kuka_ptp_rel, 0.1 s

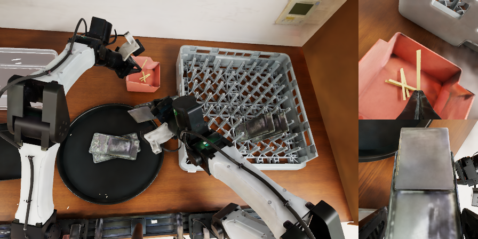R joints 29 76 41 -4 -1 -108, 333 -55 157, 67 41 -62, 37 54 76, 73. L joints -11 141 118 -39 40 34, 534 24 87, 21 -72 -67, -86 -45 22, 1. Camera 48 -12 760, 39 -15 -91, -3 -99 15

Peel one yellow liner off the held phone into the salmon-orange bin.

R: GRIP(53.7)
L: PTP_REL {A1 0.07, A2 0.14, A3 0.38, A4 -0.35, A5 0.13, A6 -0.11}
L: GRIP(0.0)
